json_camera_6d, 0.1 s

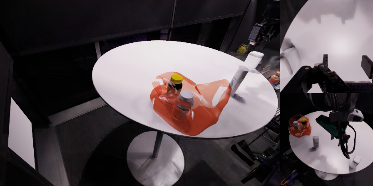R 495 -191 573, -2 77 64, -93 22 -29, 61. Camera 350, 4 -78 -63
{"arm": {"position": [0.495, -0.191, 0.573], "rotation": [0.359, 0.598, -0.717, -0.933, 0.216, -0.287], "gripper": 0.061}}

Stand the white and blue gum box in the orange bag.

{"arm": {"position": [0.556, -0.224, 0.633], "rotation": [0.554, 0.536, -0.637, -0.832, 0.326, -0.449], "gripper": 0.066}}
